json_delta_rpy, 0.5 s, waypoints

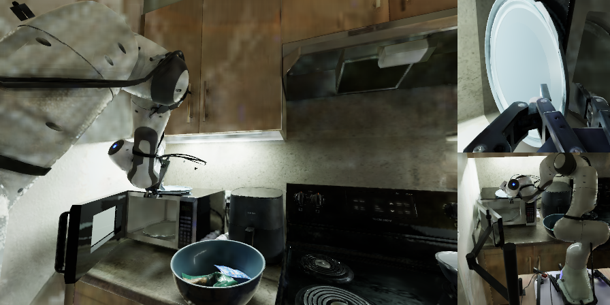R 682 341 286, 81 11 -57, -57 -8 -82, 33. Camera -44 -309 423, 92 37 7, 37 -93 2

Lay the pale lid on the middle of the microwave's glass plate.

{"arm": {"position": {"x": -1.2, "y": -0.5, "z": 0.3}, "rotation": {"roll": 0.2, "pitch": 0.4, "yaw": 0.1}, "grip": 0.00}}
